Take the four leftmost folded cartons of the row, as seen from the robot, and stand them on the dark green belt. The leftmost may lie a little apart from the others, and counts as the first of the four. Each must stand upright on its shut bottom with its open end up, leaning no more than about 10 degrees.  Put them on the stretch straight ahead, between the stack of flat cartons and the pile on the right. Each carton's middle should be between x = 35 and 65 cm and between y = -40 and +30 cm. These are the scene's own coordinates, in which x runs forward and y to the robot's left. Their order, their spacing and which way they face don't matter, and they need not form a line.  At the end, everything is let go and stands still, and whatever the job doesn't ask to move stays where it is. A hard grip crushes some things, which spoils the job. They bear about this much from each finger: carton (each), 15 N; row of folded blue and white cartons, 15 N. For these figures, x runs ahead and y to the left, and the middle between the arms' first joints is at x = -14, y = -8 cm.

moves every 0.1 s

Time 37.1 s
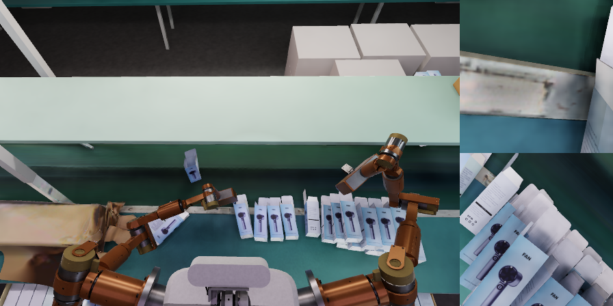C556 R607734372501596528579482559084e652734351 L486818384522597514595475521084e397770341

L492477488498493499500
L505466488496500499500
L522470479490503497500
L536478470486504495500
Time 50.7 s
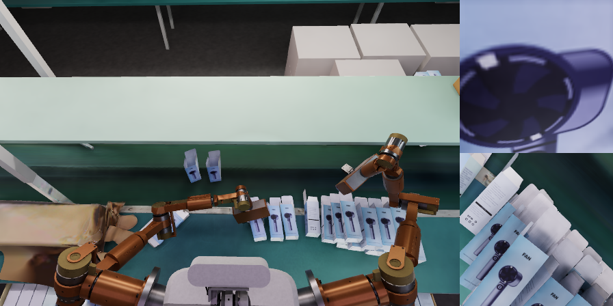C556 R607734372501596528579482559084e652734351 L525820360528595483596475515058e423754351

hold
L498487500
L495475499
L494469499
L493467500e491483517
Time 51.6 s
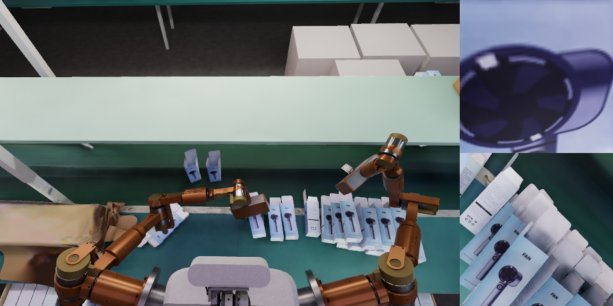C556 R607734372501596528579482559084e652734351 L523806360528595484596474514058e420749357

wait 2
L497496509507501501500
L494491518514501501500
L491490525519501501500
L489490531522502501500
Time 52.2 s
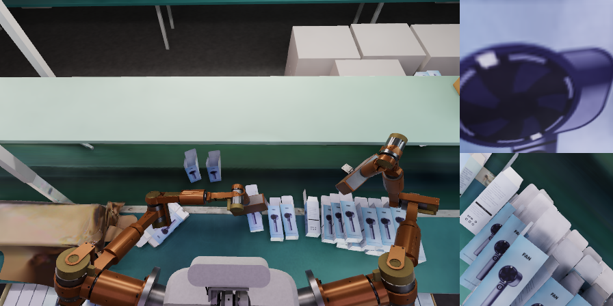C556 R607734372501596528579482559084e652734351 L520803368527596504596473507058e418747359

L488493533523503502500e487487513
L488494535523502502500e487488511
L487495537523502501500
L487497537523502501500
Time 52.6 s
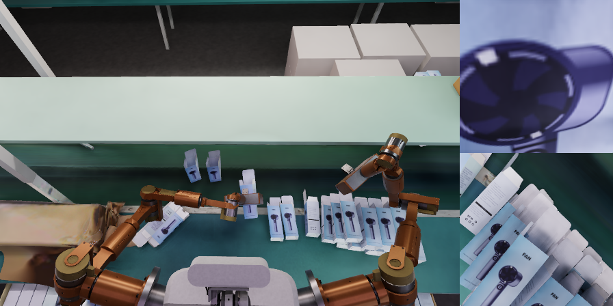C556 R607734372501596528579482559084e652734351 L515800384526589537596475494058e413743363

L486499537523502502500
L486499537523502502500
L486499536523502502500
L487499536523503501500
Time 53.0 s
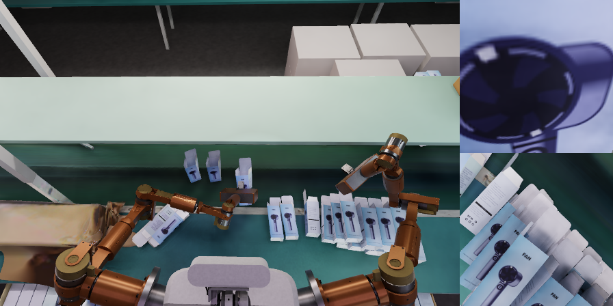C556 R607734372501596528579482559084e652734351 L511799400527571565596480482058e408744364

L487499536522503501500e486512494
L486499537522502502500e487514492
L486500536523501502500
L486499535523502502500
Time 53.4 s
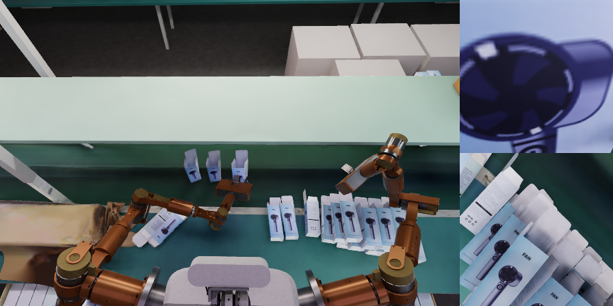C556 R607734372501596528579482559084e652734351 L505798416528544585596489474058e403748361

L487501535522503502500
L487503536522502502500
L491514525515501501500e502515488
L496525515507501501500e506518485
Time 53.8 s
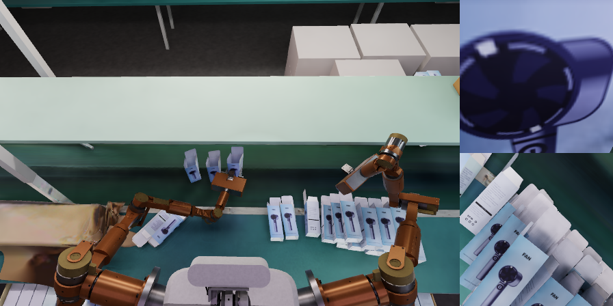C556 R607734372501596528579482559084e652734351 L500802430530521593595498470058e401752359

L498524507
L500518501
L500509500
hold
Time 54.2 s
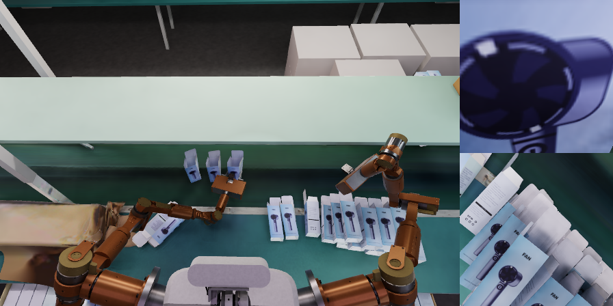C556 R607734372501596528579482559084e652734351 L500809431530520593595499470058e403756355

hold
hold
L500500499500500499527
L500499499501500499527
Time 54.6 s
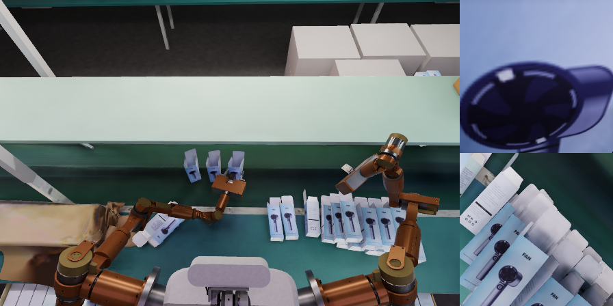C556 R607734372501596528579482559084e652734351 L500809430530520593595498469080e403756355

L496495487500500500509
L493491475
L493489467498500500500
L495487461495499500500
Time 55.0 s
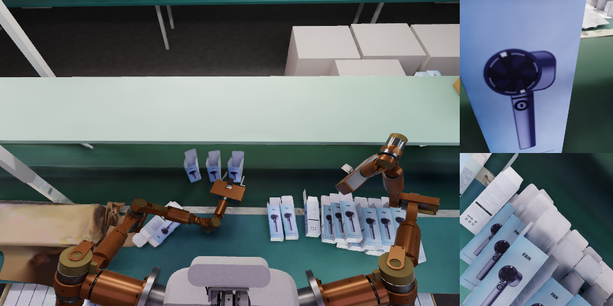C556 R607734372501596528579482559084e652734351 L499804418531522593595498469084e399757355

L507486463487498498500
L519485466480497497500e507506494
L521487469478496498500e515506493
L524489469478497497500
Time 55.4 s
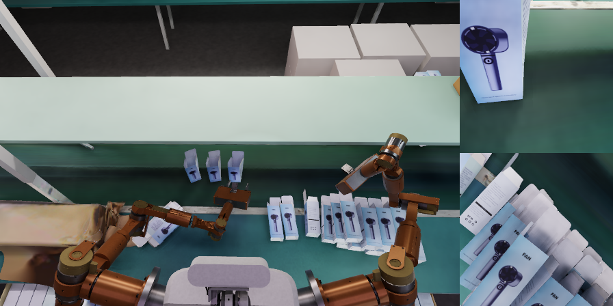C556 R607734372501596528579482559084e652734351 L505799404527548584596488476084e402758353

L525491471478497497500
L524494473478497497500
L525496475479497497500
L524498476478497498500
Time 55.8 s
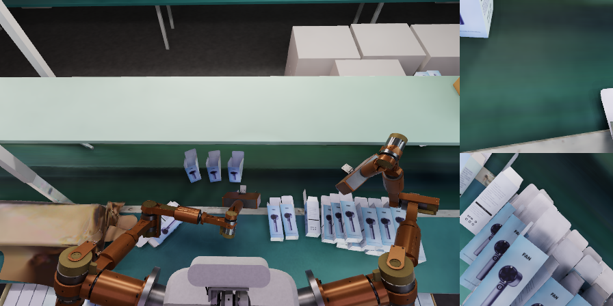C556 R607734372501596528579482559084e652734351 L515798392525573564597479486084e413756353

L525499477478497498500
L525500478478496498500
L525501478478496498500
L525502478479497498500
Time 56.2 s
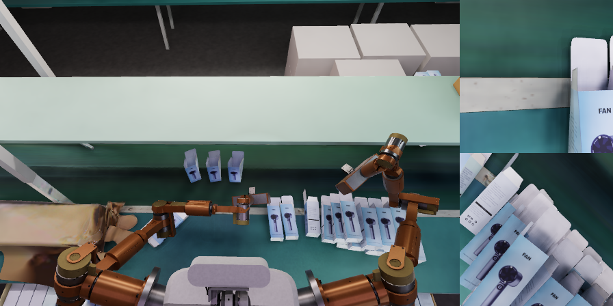C556 R607734372501596528579482559084e652734351 L525799382524590537597475499084e425753352

L514501488488498499500e512487506
L503499498e501491508
hold
hold
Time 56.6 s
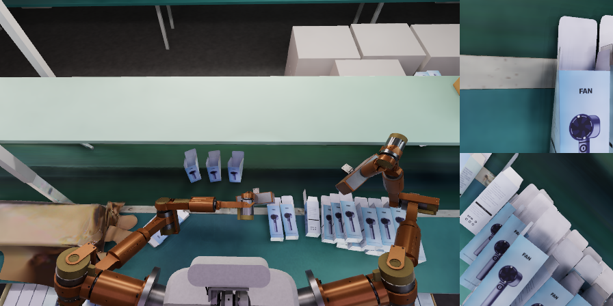C556 R607734372501596528579482559084e652734351 L528798380525592532597474501084e428750353

hold
hold
L503515505
L507531509500499500500
L509539511500498500500
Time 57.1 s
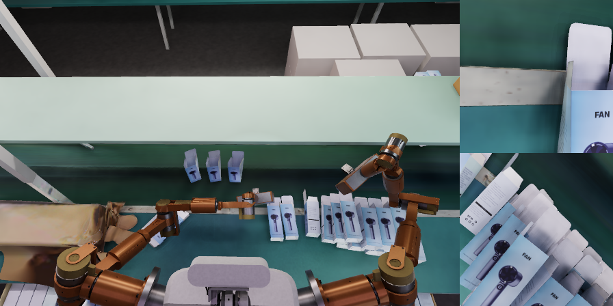C556 R607734372501596528579482559084e652734351 L529807383523592532597474503084e429751351

L509542513e508499496
L505535510e504497501
L499528508
L487514499500495500500
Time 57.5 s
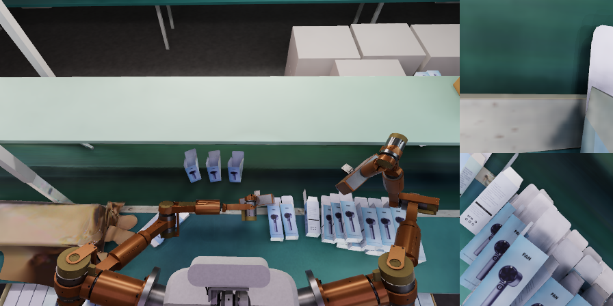C556 R607734372501596528579482559084e652734351 L530820387523592533596474505084e430752350

L474503492500490500500
L470501486500485500500e480508502
L471501482500481500500e485507499
L472501481500480500500
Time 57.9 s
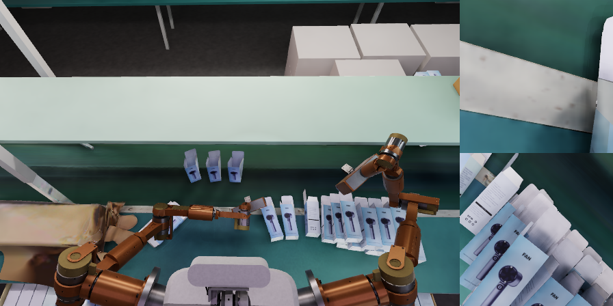C556 R607734372501596528579482559084e652734351 L519820380515592537592473528084e424756349

L474501478500480500500
L476502475500481501500
L478501474500481500500
L490483479499489499500e501499501
